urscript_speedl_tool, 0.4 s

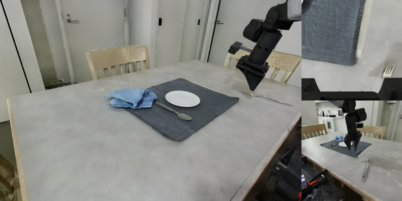R 419 233 592, -12 97 19, 58 -8 81, 38. Camera 314, 2 47 88, 100 -5 0

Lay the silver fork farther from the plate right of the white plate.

speedl(in_tool([-0.081, 0.086, -0.012, 0.07, -0.07, 0.00]), a=5)
rq_move(126)
